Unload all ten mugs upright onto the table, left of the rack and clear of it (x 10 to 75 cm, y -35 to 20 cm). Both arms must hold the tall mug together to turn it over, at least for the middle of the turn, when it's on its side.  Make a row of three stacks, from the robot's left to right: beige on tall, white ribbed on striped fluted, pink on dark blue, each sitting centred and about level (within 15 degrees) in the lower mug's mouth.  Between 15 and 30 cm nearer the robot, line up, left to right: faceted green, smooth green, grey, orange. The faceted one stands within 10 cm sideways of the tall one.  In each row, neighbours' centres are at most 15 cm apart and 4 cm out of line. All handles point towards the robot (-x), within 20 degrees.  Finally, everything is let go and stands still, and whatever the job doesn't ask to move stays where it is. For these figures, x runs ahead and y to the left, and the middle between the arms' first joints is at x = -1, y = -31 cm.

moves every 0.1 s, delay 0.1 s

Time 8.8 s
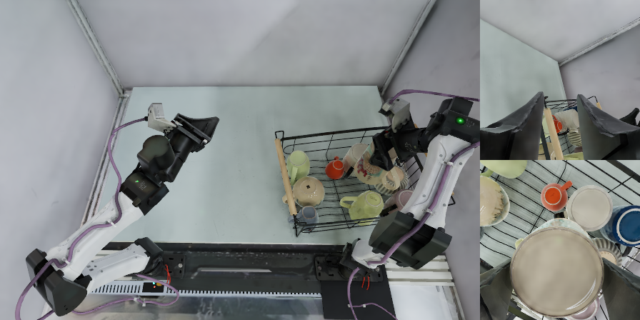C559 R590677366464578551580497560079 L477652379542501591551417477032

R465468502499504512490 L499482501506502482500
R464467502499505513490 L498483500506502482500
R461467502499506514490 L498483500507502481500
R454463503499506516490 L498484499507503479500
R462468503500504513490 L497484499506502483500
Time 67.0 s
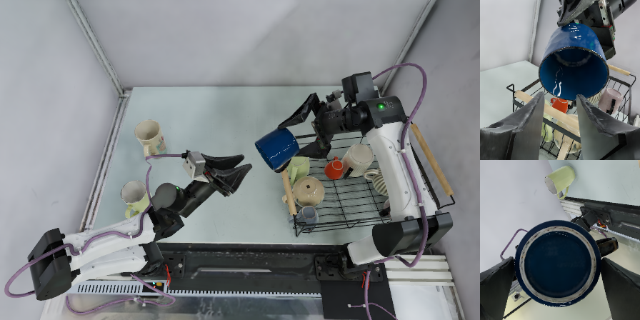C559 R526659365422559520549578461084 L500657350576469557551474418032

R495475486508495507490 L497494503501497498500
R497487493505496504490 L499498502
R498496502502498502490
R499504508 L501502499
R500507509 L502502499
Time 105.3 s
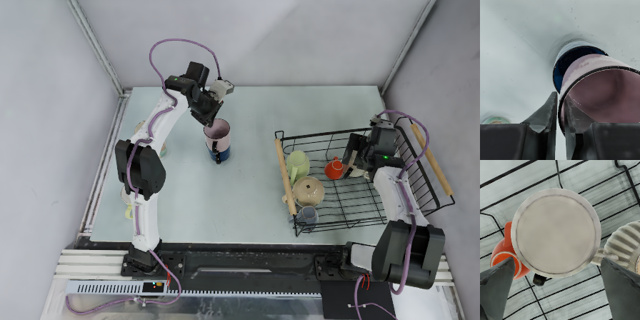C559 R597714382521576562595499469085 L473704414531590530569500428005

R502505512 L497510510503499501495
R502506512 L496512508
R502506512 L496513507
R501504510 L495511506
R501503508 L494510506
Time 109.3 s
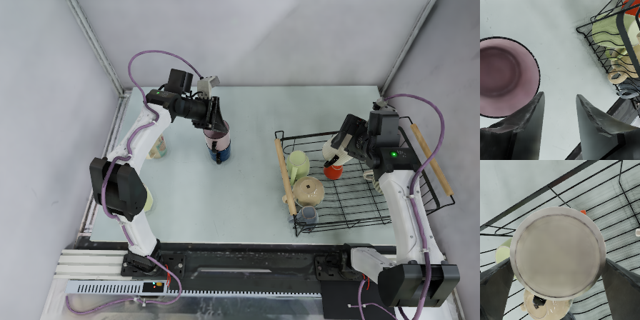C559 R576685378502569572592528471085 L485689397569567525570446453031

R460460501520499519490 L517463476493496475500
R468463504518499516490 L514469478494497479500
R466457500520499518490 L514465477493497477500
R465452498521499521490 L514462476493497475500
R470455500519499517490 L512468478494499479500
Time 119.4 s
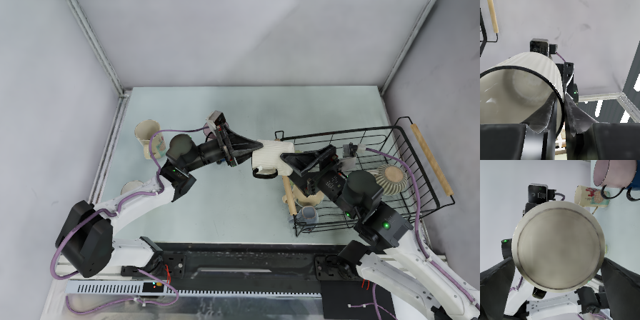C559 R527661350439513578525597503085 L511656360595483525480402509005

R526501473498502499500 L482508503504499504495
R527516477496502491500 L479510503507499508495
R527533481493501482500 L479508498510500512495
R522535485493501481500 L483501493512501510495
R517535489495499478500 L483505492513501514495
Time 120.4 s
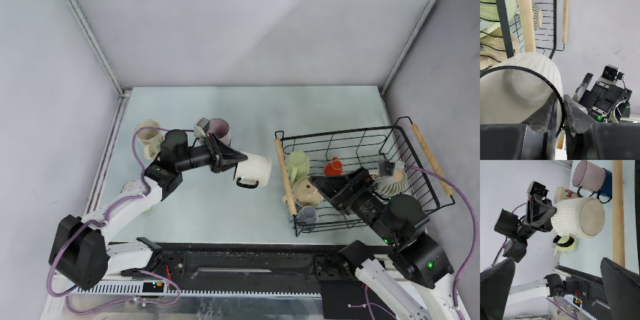C559 R543661338444519581547587512085 L500678364593519531519402505005

R501541512496487472500 L478508500516502524495
R503539514497487473500 L477510501515502524495
R507538517498486474500 L475509501515503525495
R507536517499484475500 L474509501514503525495
R511536521499483476500 L473508502514503525495
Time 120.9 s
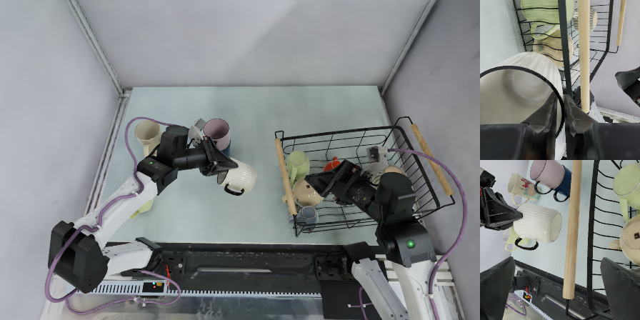C559 R546672346447536577571568517085 L492689364582546534550413496005

R514535523500484477500 L473507503513504524495
R515534524501483478500 L472508504512504524495
R516532525502482479500 L472507505511504524495
R511523516502485485500 L480501506510504517495
R513521518503486486500 L480501507509504517495
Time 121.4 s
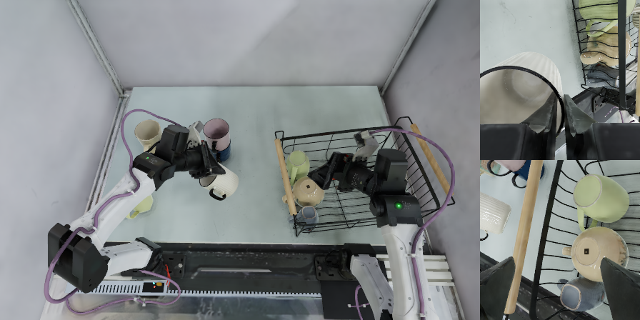C559 R552683355449550570584548527085 L483696364566565537573432489005

R515521519505486486500 L479501507508504518495
R513517517504488488500 L483497507508504514495
R516519520504488488500 L482498508508504516495
R517523521503487487500 L481500507508505517495
R516520518503489490500 L484497507507504515495
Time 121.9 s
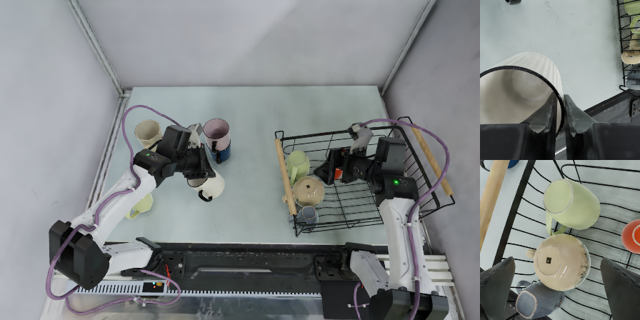C559 R558691364450557565586529542085 L474703365548578539587454485005

R518522519504488489500 L482498508507505516495
R519524519505487489500 L481499508507505518495
R516520516504488490500 L484498507507505516495
R518524518504488490500 L482500507506505517495
R517524516504488490500 L482500507506505517495
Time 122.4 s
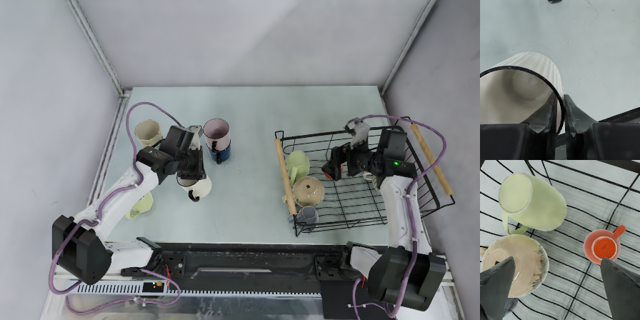C559 R566700373452562562584512553085 L466707366532586541595474481005

R517523516504488491500 L482501507505505517495
R514523513502489493500 L485502507505505515495
R510520509502491495500 L488503506504504512495
R507517506501492497500 L491503505504504509495
R505515503500494498500 L492504504503504508495
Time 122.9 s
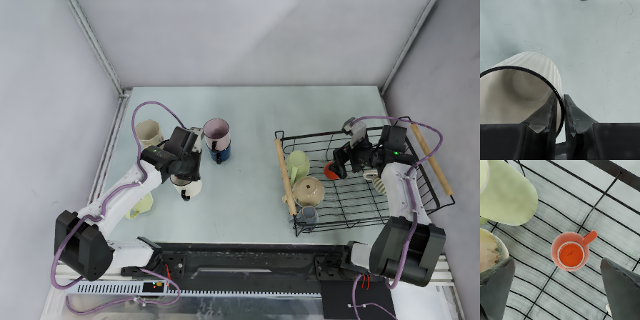C559 R573708379454565560578498562085 L461711368518589543597491479005

R503515501498495500500 L494505503503504507495
R502514500498496501500 L494506503502503506495
R502513499497496501500 L495506503503503505495
R502513498497497502500 L496505504503503505495
R501513498497497502500 L496505504503503505495
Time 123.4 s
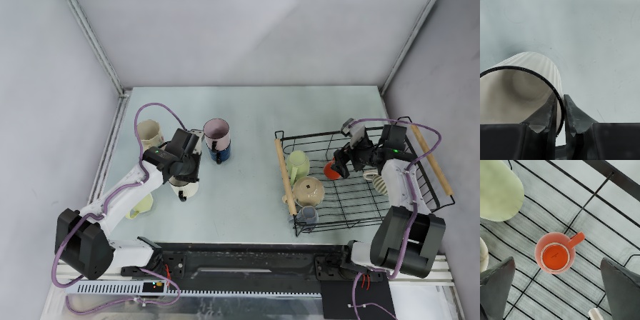C559 R575711382455566560574491566085 L458713368513589543597496478005

R500512497496498503500 L497502505503503504495
R498510495496498503500 L499501505503503503495
R497509493495499504500 L499500504503503503495
R497507493495499505500 L499499504503503503495
R496507492495500505500 L499499503502503502495
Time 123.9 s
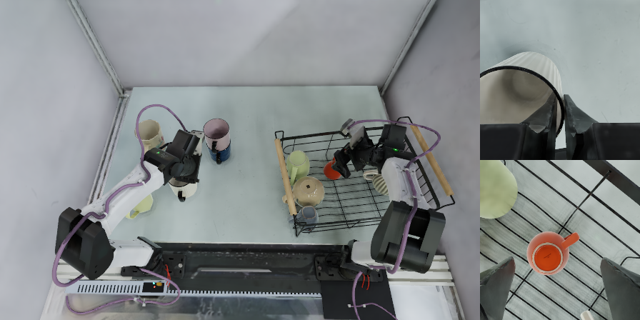C559 R576713383455566560572488568085 L458714368511589544597499478005

R496507492494500505500 L499499503502503502495
R496507492494500505500 L500499503502502502495
R496506492495500504500 L500499502
R497504493496500504500
R497502495497500502500
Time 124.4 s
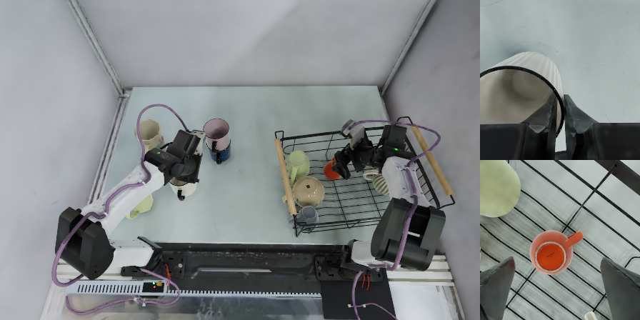C559 R576714382453566558572491569085 L458714369511589545597501475005

R498501497
R499501498
hold
hold
hold
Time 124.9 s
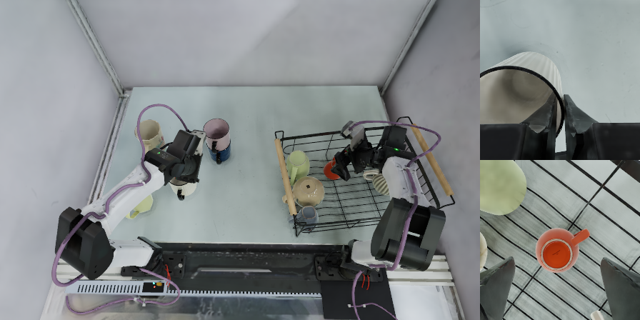C559 R575714381452567556572494569085 L458714369510589545597501475005

hold
hold
R498507502501500500487 L500507500499500498495
R495515503501500500487 L500513501
R495515503501500500491 L500513501
R496522501 L502512501499501497495
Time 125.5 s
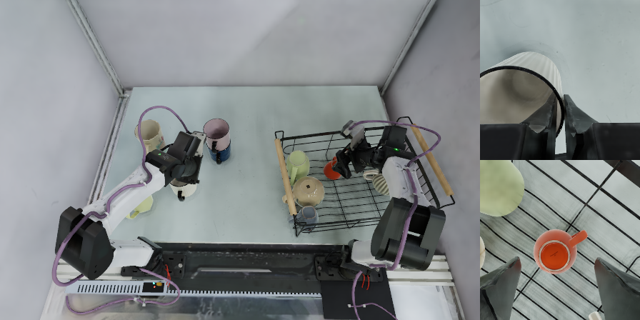C559 R576715382452566557573494568073 L457716369510589545597502475005

R497522501 L503509503500501496495
R497521500 L503508504500501495495
R497520500 L503508503499500495495
R497517500 L502508503499500496495
R497517500 L502508503500500497495
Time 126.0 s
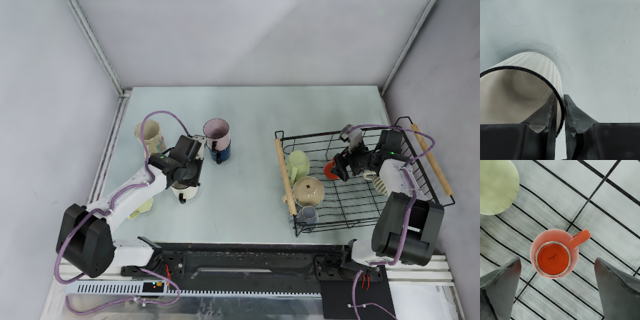C559 R576720382452566557573494568073 L458720369511589544597501475005

R496515499 L502506502500500497495
R496516499 L501506502500500497495
R496516499 L502505502500500497495
R496515499 L501505502500500497495
R496512498 L501503501499500497495
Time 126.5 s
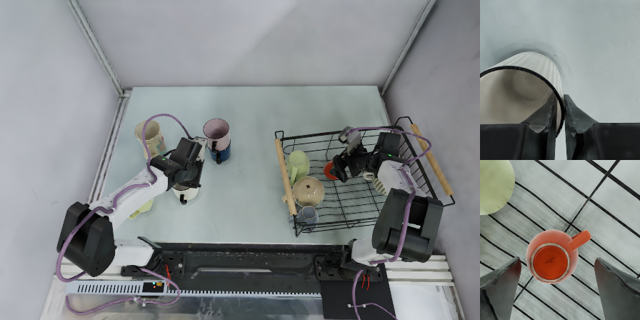C559 R576723383452566558573494568073 L458723369511589545597500475005

R496509497 L501503501499500497495
R496508497 L500503500
R496508496 L500503499
R496508496 L500503499498500498495
R497507496 L500503499
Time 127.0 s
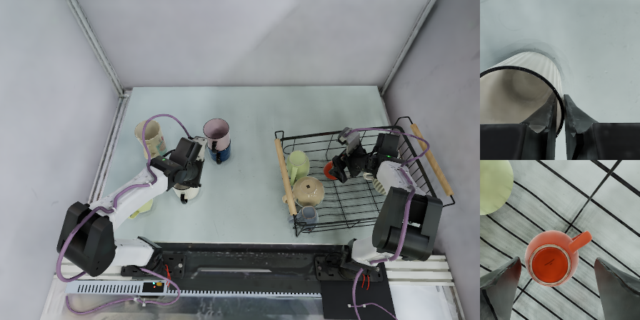C559 R575725383452566558573494568073 L458723370512588545597500475005

R499504499 L500503498
L500503498
L500503498
L500503498
L501503498
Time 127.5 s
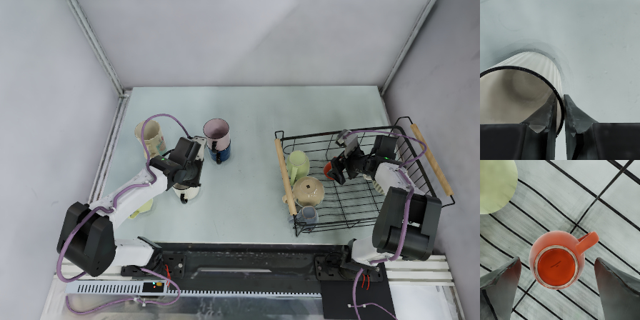C559 R574726382451566557572494569073 L458723370513588545597499475005

L501503498
L500503498
L500503498
L500502498
L500503498
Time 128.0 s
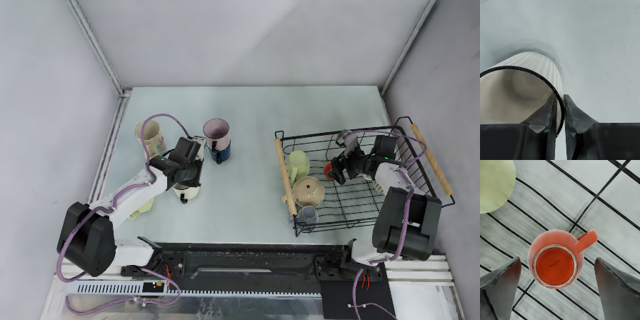C559 R575726382452566557573494568073 L458723370513588545597499475005

R500500499499500500467 L500502499499500500527
R500500499499500500467 L500501500500500500527
R500500499500500500477 L499501500500500500524
R500499500500500500485 L499500499
R500499499500500500485 L498487498
